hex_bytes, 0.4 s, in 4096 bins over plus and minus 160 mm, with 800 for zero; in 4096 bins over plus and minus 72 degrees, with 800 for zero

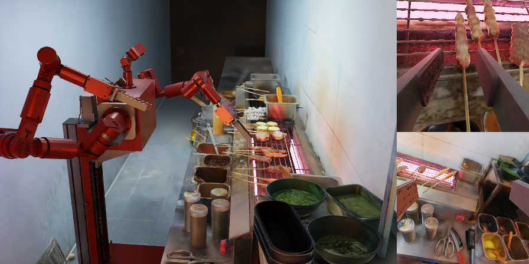R -164 373 1252, 92 38 -11, -1 -27 -96, 94. L 204 620 1642, 65 71 -27, -22 -16 -96, 32. Camera 904, 0 34 94, 100 0 0

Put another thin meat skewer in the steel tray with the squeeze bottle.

800800800800800800004806823949800800800AA9
